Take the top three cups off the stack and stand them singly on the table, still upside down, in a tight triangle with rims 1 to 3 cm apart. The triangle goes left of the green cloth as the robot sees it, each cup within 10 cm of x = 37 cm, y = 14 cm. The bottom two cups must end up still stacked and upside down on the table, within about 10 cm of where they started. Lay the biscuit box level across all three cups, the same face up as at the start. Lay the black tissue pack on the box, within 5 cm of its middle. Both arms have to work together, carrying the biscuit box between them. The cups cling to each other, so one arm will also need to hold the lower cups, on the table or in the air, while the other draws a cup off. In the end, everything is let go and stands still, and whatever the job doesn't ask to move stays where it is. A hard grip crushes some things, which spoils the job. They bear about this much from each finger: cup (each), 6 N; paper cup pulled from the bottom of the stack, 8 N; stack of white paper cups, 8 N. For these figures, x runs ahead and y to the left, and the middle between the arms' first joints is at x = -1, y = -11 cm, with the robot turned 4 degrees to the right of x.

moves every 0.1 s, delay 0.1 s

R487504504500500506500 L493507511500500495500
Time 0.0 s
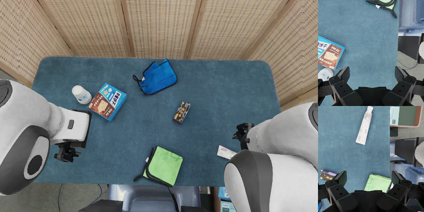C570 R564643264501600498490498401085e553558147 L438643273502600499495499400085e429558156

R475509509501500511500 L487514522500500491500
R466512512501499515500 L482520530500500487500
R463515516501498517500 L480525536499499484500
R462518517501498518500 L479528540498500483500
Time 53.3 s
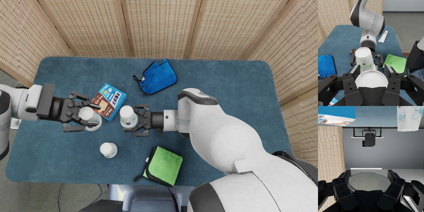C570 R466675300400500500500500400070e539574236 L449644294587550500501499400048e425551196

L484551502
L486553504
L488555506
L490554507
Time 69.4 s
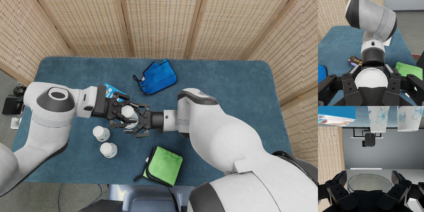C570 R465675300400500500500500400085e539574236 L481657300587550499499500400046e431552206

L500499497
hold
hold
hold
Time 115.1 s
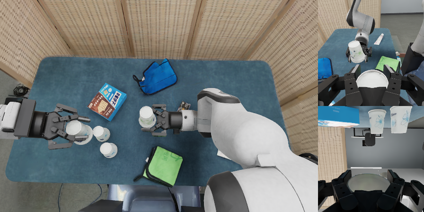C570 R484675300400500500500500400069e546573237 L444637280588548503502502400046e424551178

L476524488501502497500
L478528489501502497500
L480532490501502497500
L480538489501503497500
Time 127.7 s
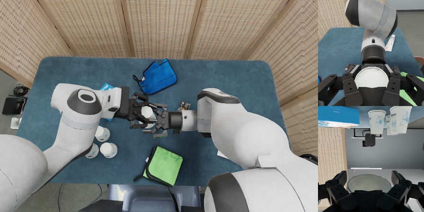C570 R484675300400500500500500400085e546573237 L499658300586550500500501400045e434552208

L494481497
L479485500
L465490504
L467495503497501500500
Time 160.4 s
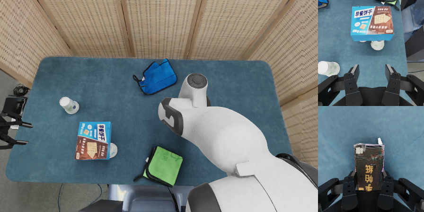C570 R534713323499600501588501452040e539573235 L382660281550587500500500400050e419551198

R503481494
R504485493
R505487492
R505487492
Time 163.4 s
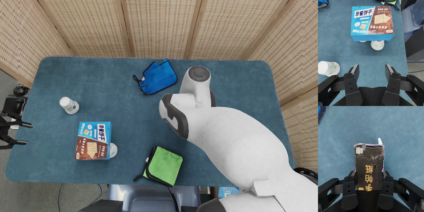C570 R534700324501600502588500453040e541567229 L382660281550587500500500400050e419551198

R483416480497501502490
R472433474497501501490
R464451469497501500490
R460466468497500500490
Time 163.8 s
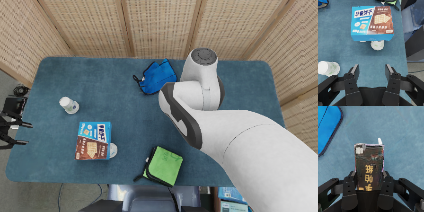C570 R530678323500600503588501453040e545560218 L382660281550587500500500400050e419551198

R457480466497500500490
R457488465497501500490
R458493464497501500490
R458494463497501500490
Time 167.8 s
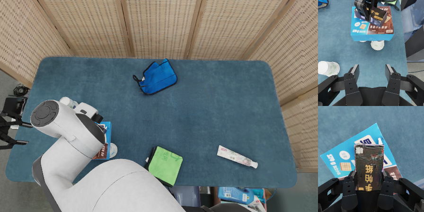C570 R434681281500600500588501453040e519567213 L382660281550587500500500400050e419551198

R498500497
hold
hold
hold
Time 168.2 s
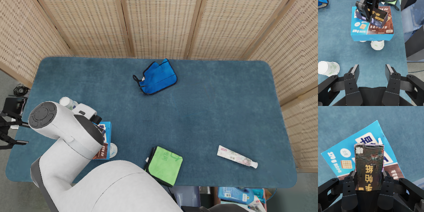C570 R433681280499600500588501453040e518567213 L382660281550587500500500400050e419551198

hold
R501500500500500499535
R501500500500500499535
R501500500500500500534
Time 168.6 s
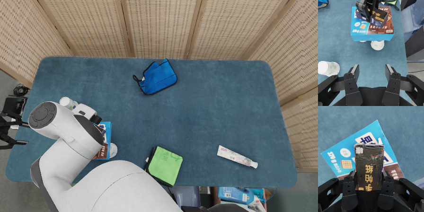C570 R433681280500600500588501453046e518567213 L382660281550587500500500400050e419551198

R501500500500500500525
R501499501500500500515
R501499501500500500506
hold
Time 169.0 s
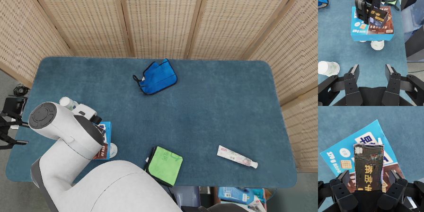C570 R433681280500600500588500453075e518567213 L382660281550587500500500400050e419551198

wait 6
R501478500
R501457500
R502435499
R504419497
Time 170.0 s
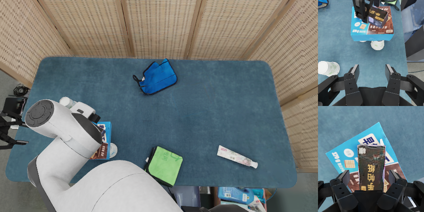C570 R432676281499600501588501453075e519566213 L382660281550587500500500400050e419551198

R505437495
R506461493
R506486492
R505500492497500498500
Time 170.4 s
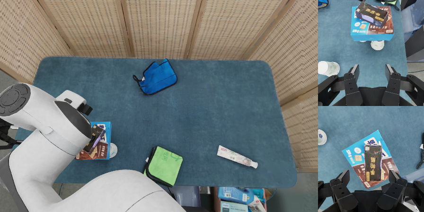C570 R432658282498600503588503452075e524562209 L382660281550587500500500400050e419551198

R504504492497500498500
R504503493497500498500
R502502494
R501501496
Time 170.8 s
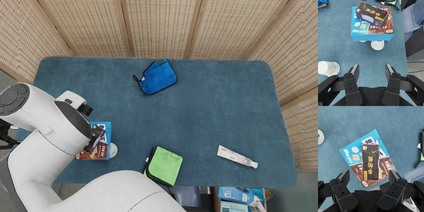C570 R433658281500600501588500452075e524562209 L382660281550587500500500400050e419551198

R500500498
hold
hold
hold
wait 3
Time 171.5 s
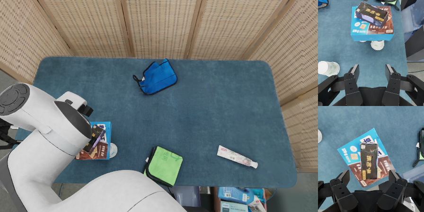C570 R434658280500600500588500452075e524562209 L382660281550587500500500400050e419551198

hold
hold
hold
hold
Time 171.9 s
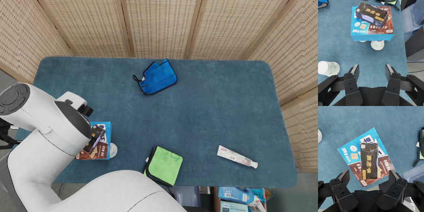C570 R434658280500600500588500452075e524562209 L382660281550587500500500400050e419551198

hold
hold
hold
hold
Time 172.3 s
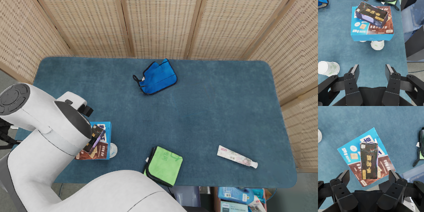C570 R434658280500600500588500452075e524562209 L382660281550587500500500400050e419551198

done
